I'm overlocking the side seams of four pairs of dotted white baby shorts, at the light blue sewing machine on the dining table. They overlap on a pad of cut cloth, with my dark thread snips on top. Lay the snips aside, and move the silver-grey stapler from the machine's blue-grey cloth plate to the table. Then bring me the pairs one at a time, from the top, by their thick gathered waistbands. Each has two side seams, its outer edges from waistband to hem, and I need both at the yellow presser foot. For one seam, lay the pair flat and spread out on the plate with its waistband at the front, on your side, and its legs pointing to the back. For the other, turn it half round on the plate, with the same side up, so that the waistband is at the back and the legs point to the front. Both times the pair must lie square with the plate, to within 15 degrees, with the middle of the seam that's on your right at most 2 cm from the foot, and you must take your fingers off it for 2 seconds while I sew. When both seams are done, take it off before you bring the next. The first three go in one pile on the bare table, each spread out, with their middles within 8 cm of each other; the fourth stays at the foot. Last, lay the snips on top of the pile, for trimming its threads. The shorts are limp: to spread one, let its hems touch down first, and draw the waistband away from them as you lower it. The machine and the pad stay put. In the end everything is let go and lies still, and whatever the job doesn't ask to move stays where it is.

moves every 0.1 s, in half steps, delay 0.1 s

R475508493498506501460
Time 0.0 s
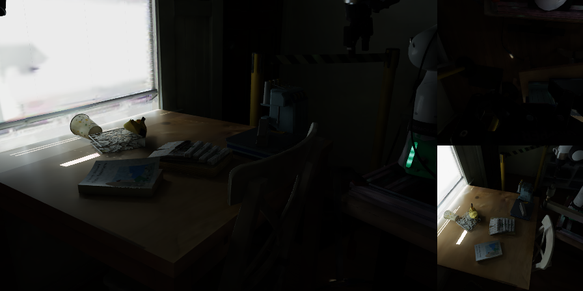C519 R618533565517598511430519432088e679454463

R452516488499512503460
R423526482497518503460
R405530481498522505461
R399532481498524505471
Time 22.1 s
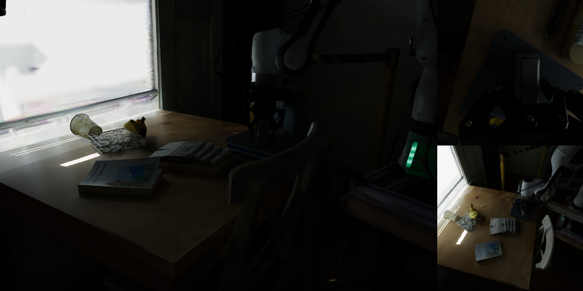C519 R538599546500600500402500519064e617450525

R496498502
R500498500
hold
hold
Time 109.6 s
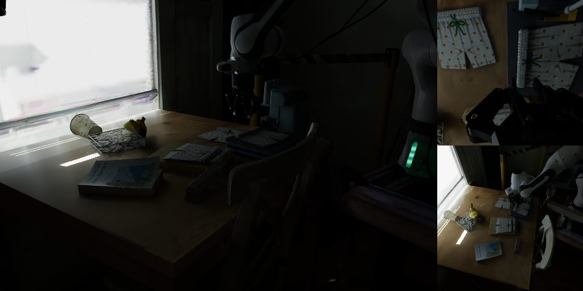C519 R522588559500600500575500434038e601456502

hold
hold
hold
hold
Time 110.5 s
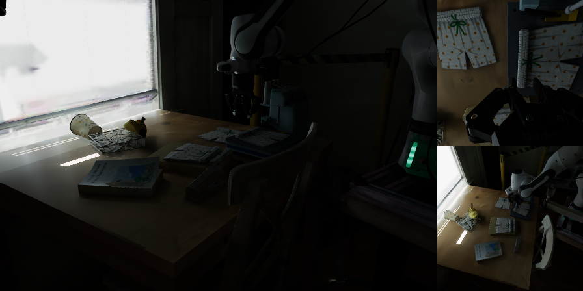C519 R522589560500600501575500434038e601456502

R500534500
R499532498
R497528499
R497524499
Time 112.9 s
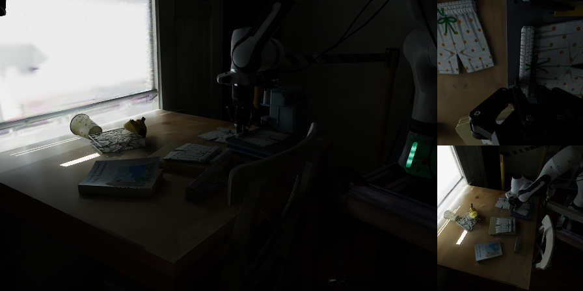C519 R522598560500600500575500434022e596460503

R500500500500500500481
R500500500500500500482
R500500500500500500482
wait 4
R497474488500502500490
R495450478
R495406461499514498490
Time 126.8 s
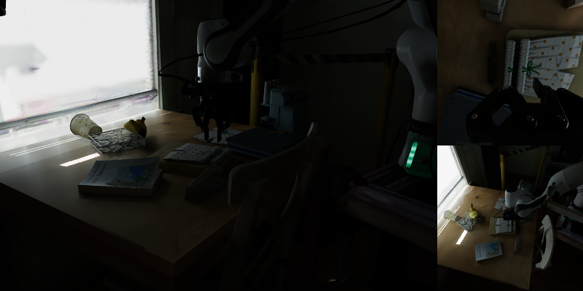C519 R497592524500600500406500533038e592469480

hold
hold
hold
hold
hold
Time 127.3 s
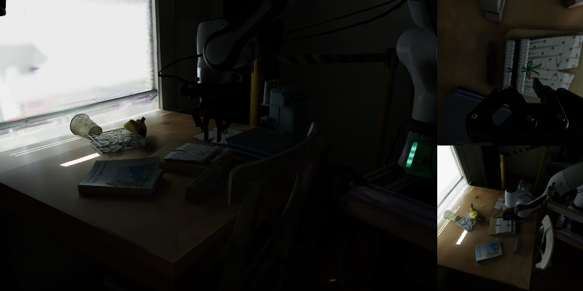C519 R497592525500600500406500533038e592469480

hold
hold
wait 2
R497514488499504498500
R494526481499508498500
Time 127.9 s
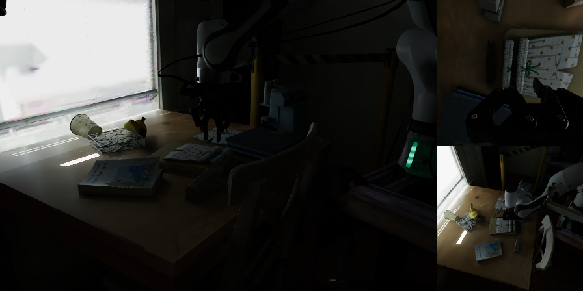C519 R496592525500600500406499533038e591470480

R494528481499508498500
R495532483500508500500
R493530488502508499500
R492526490502510499500
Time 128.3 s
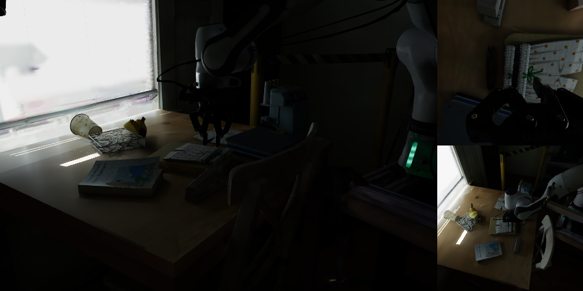C519 R496596522500600500406500535038e590472479

R492520492503508501500
R492518497501508502500
R495518498501506502500
R496518500
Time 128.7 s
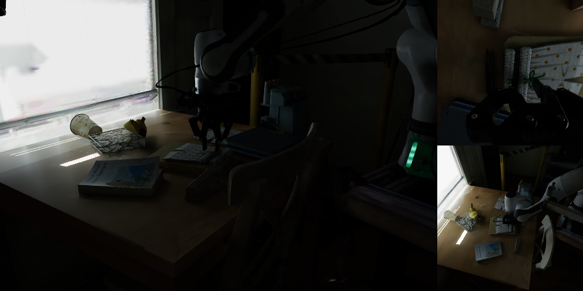C519 R496599521501600500407501537038e589474478

R496520500
R495514498
R495508498
R495504498
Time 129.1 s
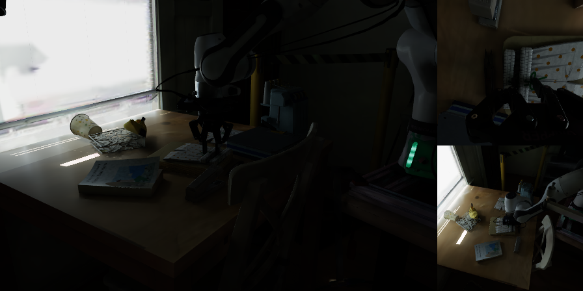C519 R496601521501600500407501537038e588475478

R497504499
R497504499
hold
hold
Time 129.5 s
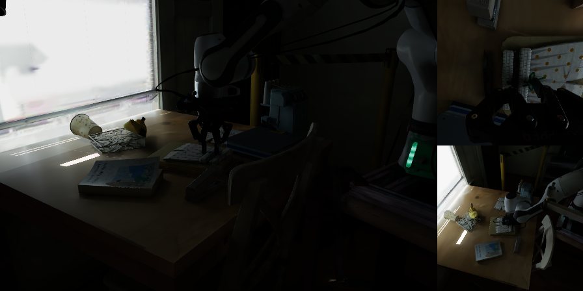C519 R495601521500600500407500538038e588475478

hold
hold
hold
hold
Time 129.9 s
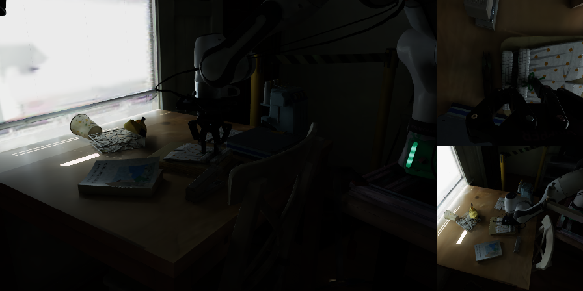C519 R495602521500600500408500539038e588475478

hold
hold
R501496502
R501496502
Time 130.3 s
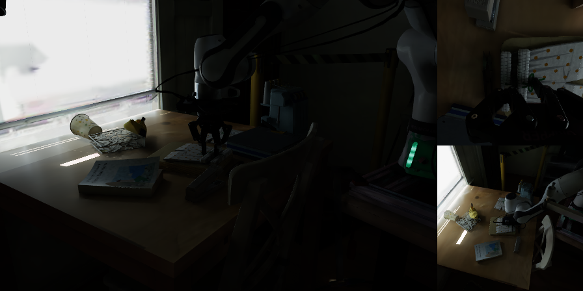C519 R495602520500600500408500539038e588475478

R501500502
R501502502
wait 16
R501502502500500500462
R501502502500500500462
R503504501499500498466
R506504500499500498476
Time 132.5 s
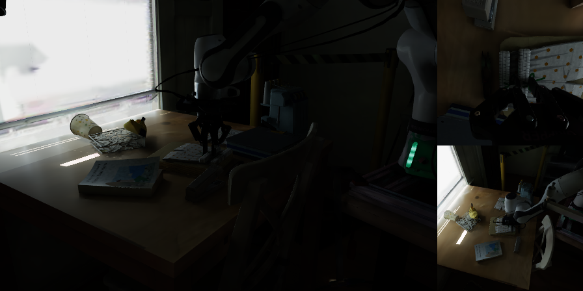C519 R494602521499600500408499539022e588475478

R506506500499500498482
R506504500499500498482
R506504500499500498482
R506504500
R506504500
R506504500
R506504500
R506504500
R506504500
R506504500
R506504500
R506504500
R506504500
R506504500
R506504500
R501480502
R495454504
R488410507499504498490
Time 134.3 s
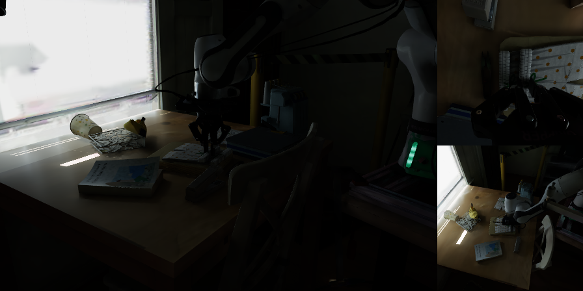C519 R494602521499600501408499539019e588475478

R479368507499506498490
R477334501497510497490
R486360488493510499490
R493356488491510499490e542438528
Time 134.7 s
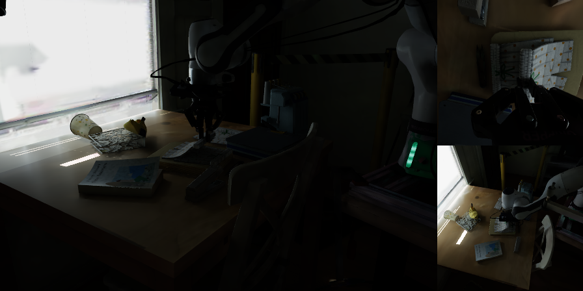C519 R490589525499600504409498540019e589473479

R511364511492514497490
R525358535494518496490
R542382554492520497490
R556412561490520498490
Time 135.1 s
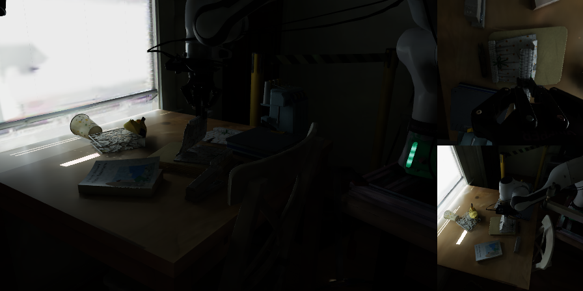C519 R489573530499600504411497546019e593467482

R567440561490518498490
R560464536492514497490
R564474534492512497490e540456533
R564478534493512499490e542456534
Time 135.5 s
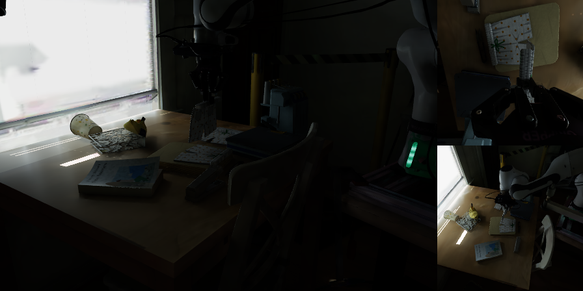C519 R494566542500600504415498553019e596463487

R569478547491514499490
R555476533490510502490
R556476540491512504490
R556476542493510505490
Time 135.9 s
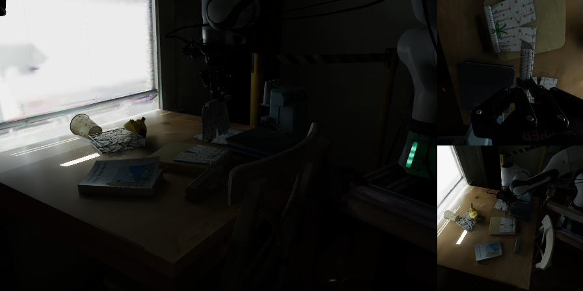C519 R502566551502600503418500558019e597460490

R563478552493510505490
R551480535493508505490
R562484528492506506490
R572488522493506505490
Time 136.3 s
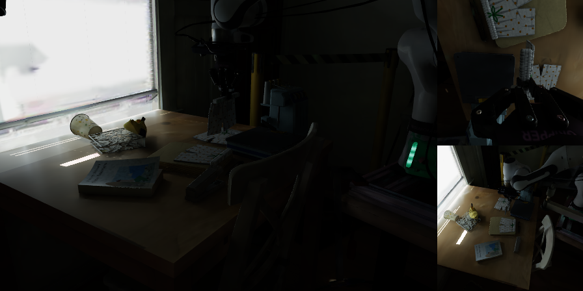C519 R509566560502600503422499563019e599458493

R568490513493506505490
R578496485492504506490
R584500458492502506490
R575500445492498506490
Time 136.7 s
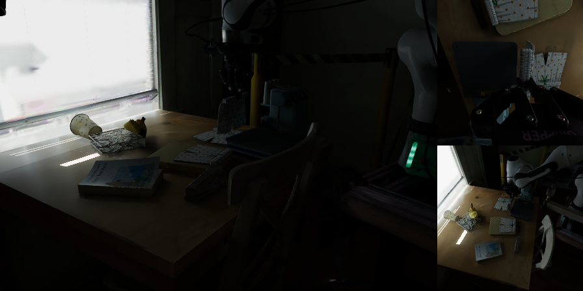C519 R518567566502600504425499566019e603455495

R577506431490500506490e603436535
R581512425490502506490e611436547
R574510432490502506490
R572524429488502507490
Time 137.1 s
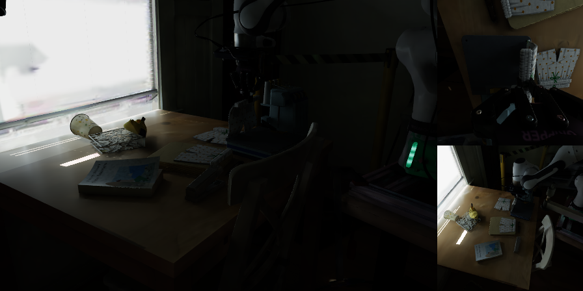C519 R528570562503600506424498565019e611450495

R570536428485502506490
R567544431487502505490
R564556434489502505490
R560562436490502506490
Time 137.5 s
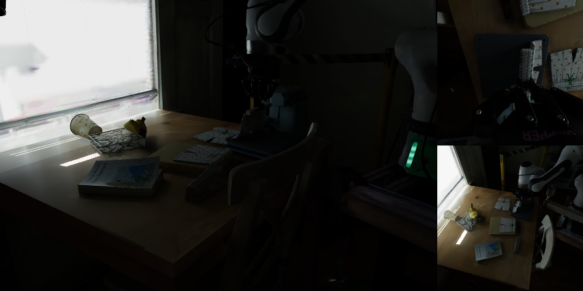C519 R537576556502600504424499565019e618446498

R557564439492502506490
R551564440491502504490
R542556444489502505490
R535548453492502506490e504498509
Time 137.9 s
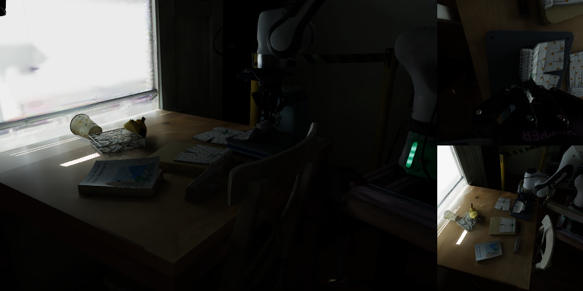C519 R545585550502600504424499565019e619445498

R526534470493502505490
R524530479493502505490
R521524483493500503490
R520522485493500503490
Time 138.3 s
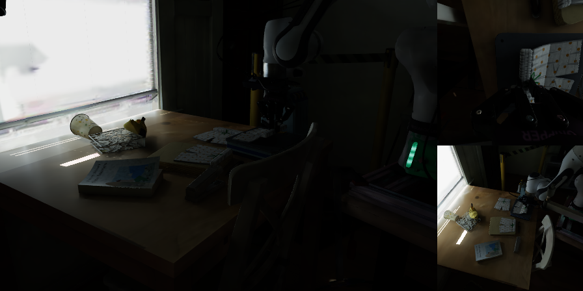C519 R548591546501600503425499566019e618446498

R519520488
R515514489
R516510491
R516508491
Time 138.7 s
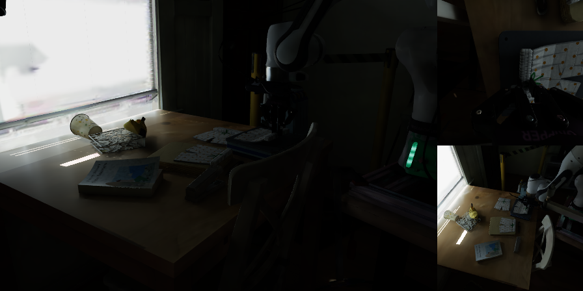C519 R550594546501600502425500566019e617446498

R518510492
R518510492
R514506492
R510502492
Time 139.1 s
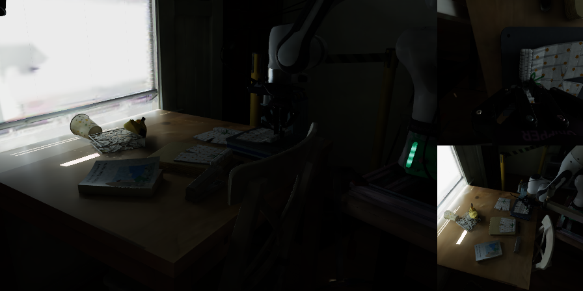C519 R552595546501600502425500566019e617446498

R505500491
R504500490
R504500490
R504500490
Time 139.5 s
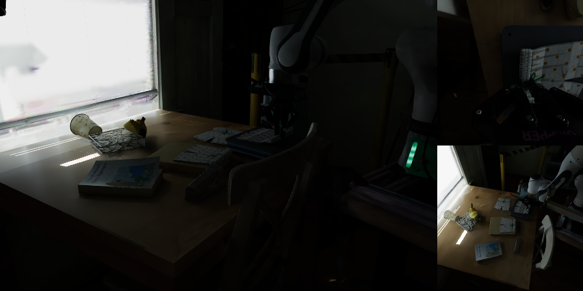C519 R553596546501600502425500566019e617447498

R503498492
R501496493
R500496494
R498496494
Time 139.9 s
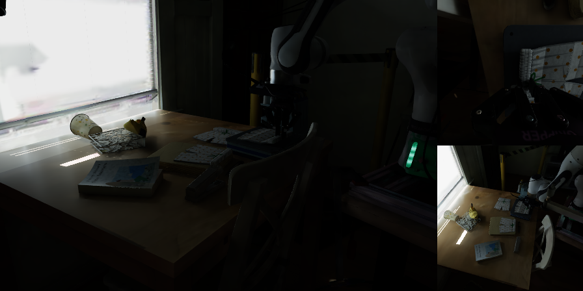C519 R553596545501600501425500566019e617446498

R498496494
R498496496
hold
hold
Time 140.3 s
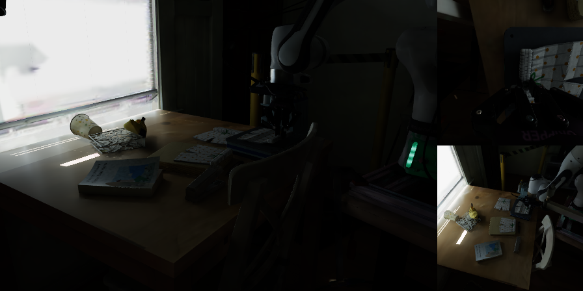C519 R553596545500600500425500566019e618446499

hold
hold
hold
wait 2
R501500502502500499520
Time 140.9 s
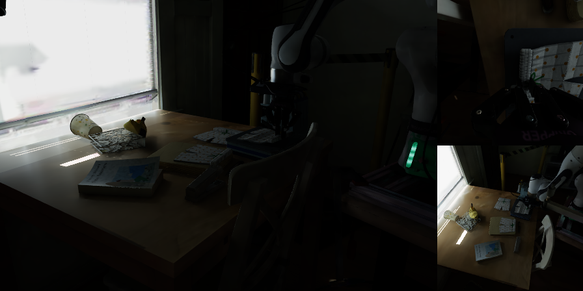C519 R553595544499600499425500566019e618446499

R501500502502500499519
R501500502502500499519
R501498502502500499511
R503484503
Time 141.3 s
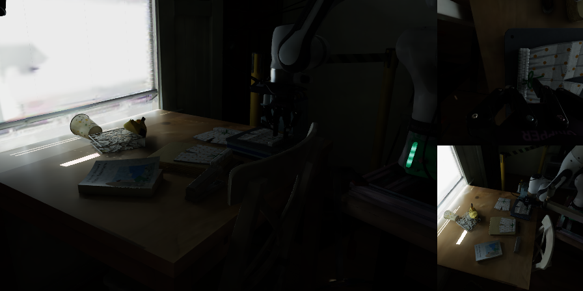C519 R553595544500600499425500566037e618446499

R504470505
R514458514
R524454516
R528464510494504500500
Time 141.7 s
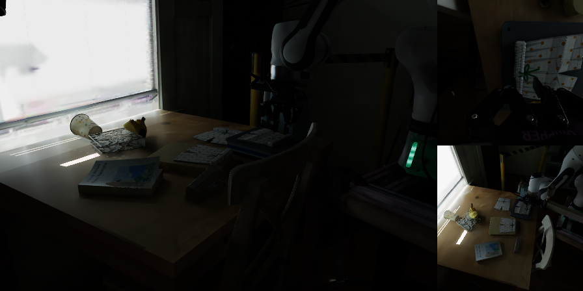C519 R554592549500600504424498565038e622444501

R524474501489504500500
R518484492489504500500
R514486492491504499500
R511488495493504499500
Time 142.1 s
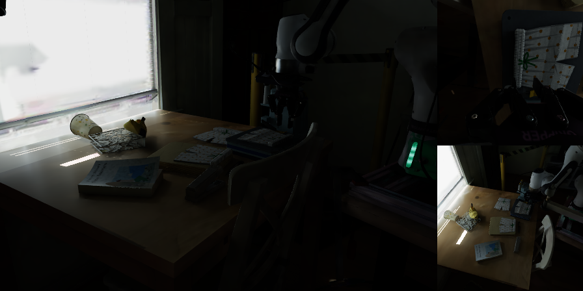C519 R557588552499600503424497565038e630442509

R508490492495504498500
R505492491495504498500
R502494490497504497500
R501496493496504495500
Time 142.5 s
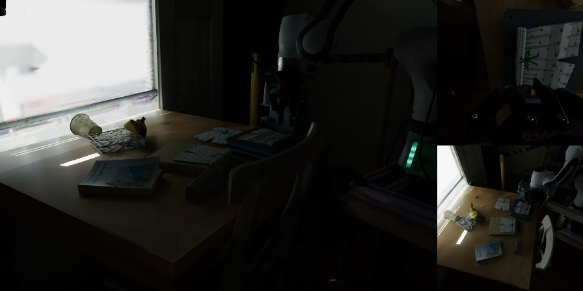C519 R558588552498600502424497565038e634441513

R503496497496504495500
R502496499498504494500
R497496499
R496494500
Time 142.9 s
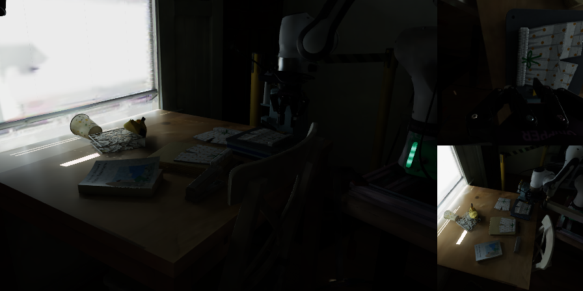C519 R559588551499600501424499565038e635441514

R494496500
R496498502
hold
R502502504
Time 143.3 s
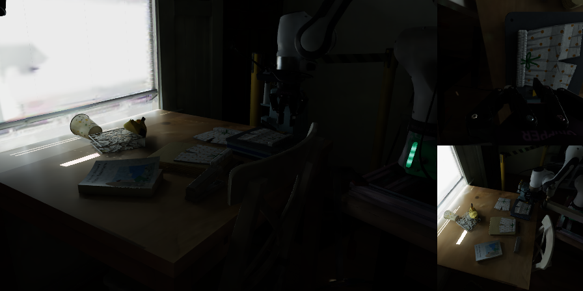C519 R558587551500600500425500566038e635441514

R504502505
R504502505
R503502503
R503502503
R502502504
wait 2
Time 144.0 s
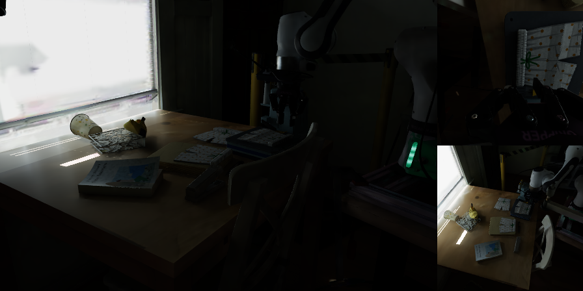C519 R559587551500600500425500566038e635441514

hold
hold
hold
hold
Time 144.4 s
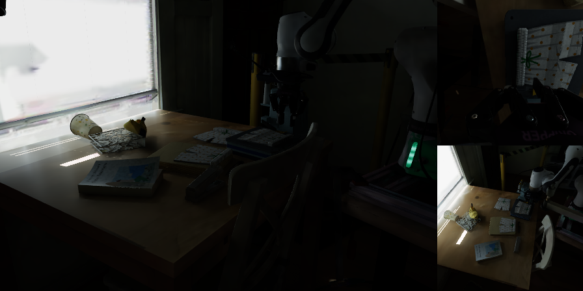C519 R559587551501600501425500566038e634441513

hold
hold
hold
hold
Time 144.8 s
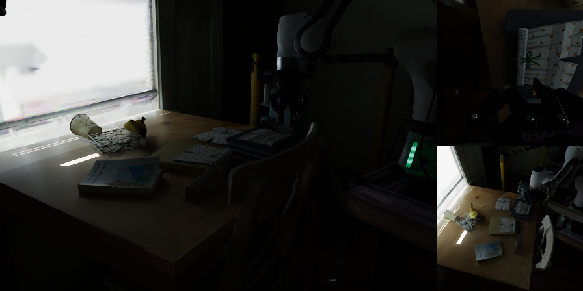C519 R559587551501600501425500566038e634441513

hold
hold
hold
hold
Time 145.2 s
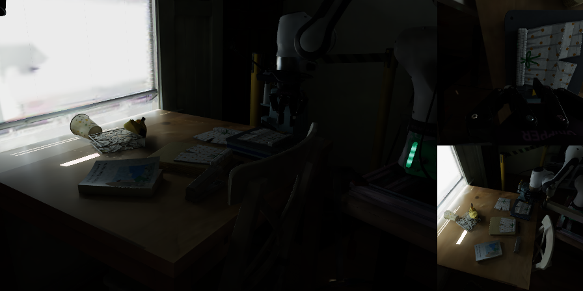C519 R559587551501600500425500566038e634441513

R499516498
R499530498
R502532504
R507538512509498496500
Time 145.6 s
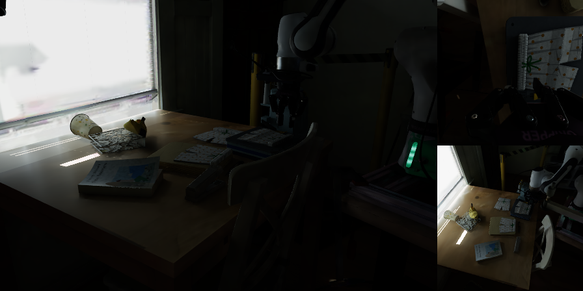C519 R558588549498600496425501567038e631442510

R510538518509498496500
R508534518507500497500
R506528519506500498500
R505524517
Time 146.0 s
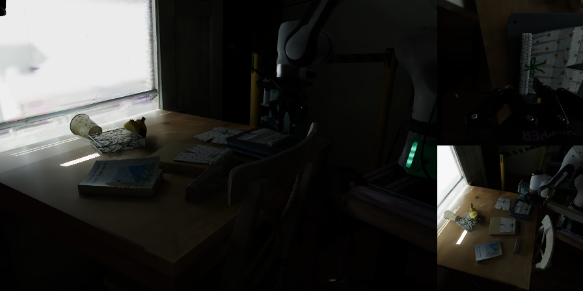C519 R558593549500600498425501566038e623444502

R502520516
R502520514
R502522514
R501516513
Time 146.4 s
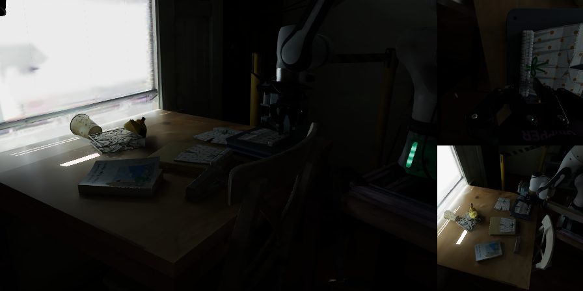C519 R558596549500600499425501566038e619445500

R503512512
R503506512
R500504511
R500502511
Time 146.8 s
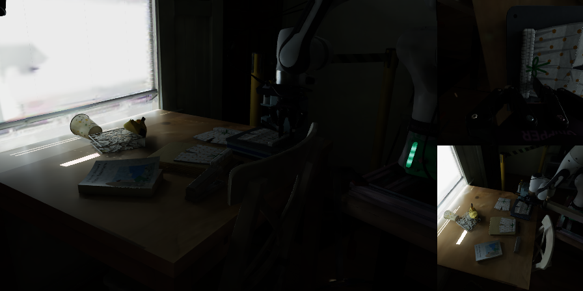C519 R559598550501600499425501566038e617446499

R500502511
R501502508
R502502506
hold
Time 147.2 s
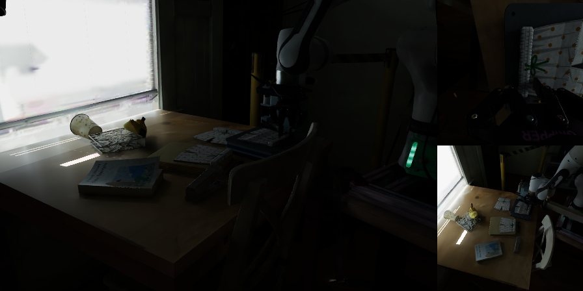C519 R559598551500600500425500566038e616447500

hold
hold
hold
R500500500500500500462
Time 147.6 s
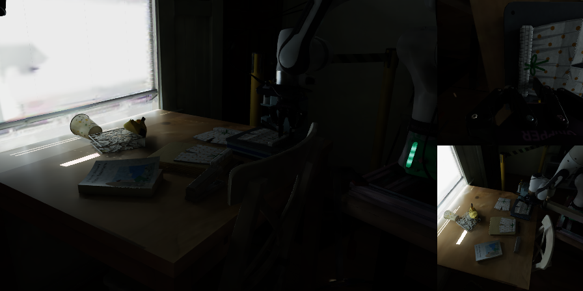C519 R559598551500600500425500566038e616447500

R500500500500500500462
R500500500500500500465
R500500500500500500476
R500500500500500500482
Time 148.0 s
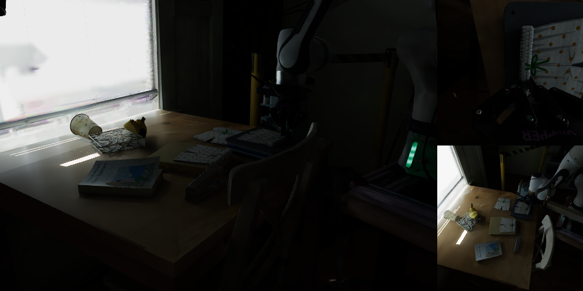C519 R559598551500600500425500566019e616447500

R500500500500500500482
R500500500500500500482
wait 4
R495480493
R488460488
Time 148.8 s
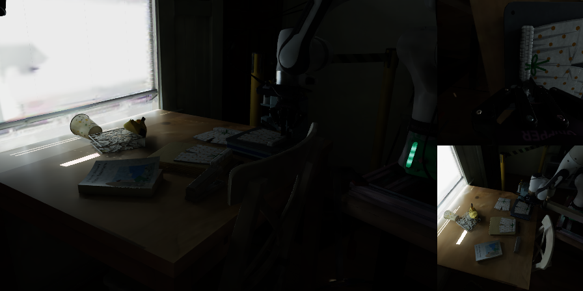C519 R559598551500600500425500566019e617446500

R478430464500490500490
R475420445496488500490
R481426428490486502490
R486426404482480503490
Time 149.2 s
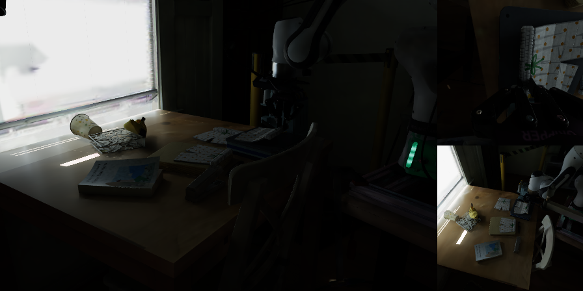C519 R555589552501600509420496560019e624444502

R490420392479472502490
R483402386480466504490e650506641
R475386389483462505490e631512606
R477388403488462503490
